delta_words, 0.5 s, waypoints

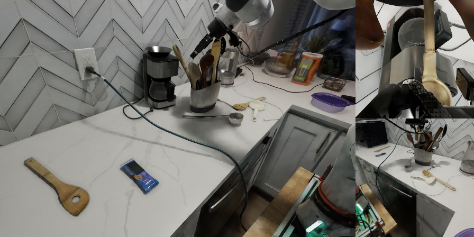R 85 182 815, -58 80 16, -29 -1 -96, 43. Camera 468, 3 54 84, 100 -6 0

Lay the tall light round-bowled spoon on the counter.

R left 45 down 48 away 16 tipaway 1 ccw 1 tipleft 1 open 1
